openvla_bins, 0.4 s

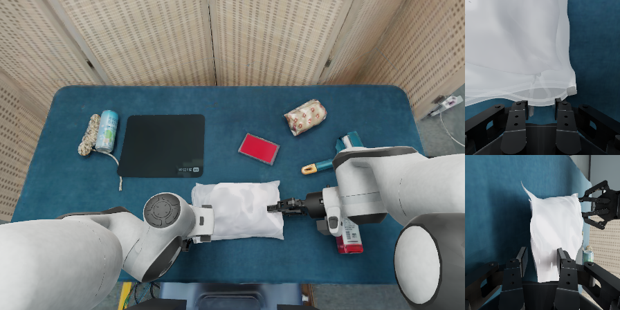R 129 171 809, -87 21 44, -48 -38 -79, 36. L -130 230 806, 1 38 92, 0 92 -38, 27. Camera 854, -1 -39 -92

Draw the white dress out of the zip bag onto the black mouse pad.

128 128 128 128 127 127 0 87 124 117 128 128 128 0
